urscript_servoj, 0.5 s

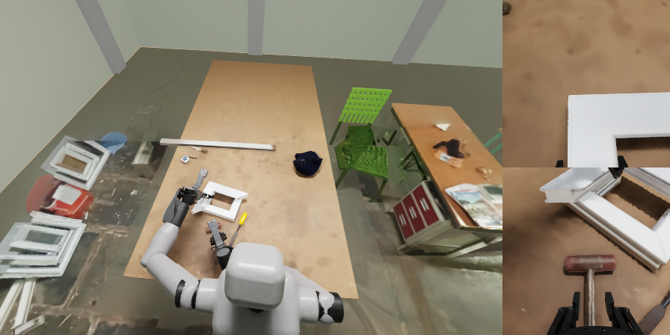R joints 24 -9 -75 -96 69 39 -79, 320 227 78, 63 33 -70, 46 -89 0, 31. L joints -40 49 37 -78 -55 59 -5, 579 340 65, 52 -14 -84, -27 -96 0, 69. Camera -84 29 1221, 62 3 -79, 8 -100 2
servoj([0.4270, -0.1611, -1.3084, -1.6761, 1.2090, 0.6802, -1.3829]) # right
rq_move(144) # right
servoj([-0.6915, 0.8596, 0.6463, -1.3676, -0.9591, 1.0363, -0.0829]) # left
rq_move(3) # left

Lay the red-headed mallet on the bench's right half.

servoj([0.4465, -0.1310, -1.3193, -1.6548, 1.1920, 0.6768, -1.3037]) # right
rq_move(145) # right
servoj([-0.6912, 0.8970, 0.6031, -1.4386, -1.0076, 1.1066, -0.0504]) # left
rq_move(0) # left
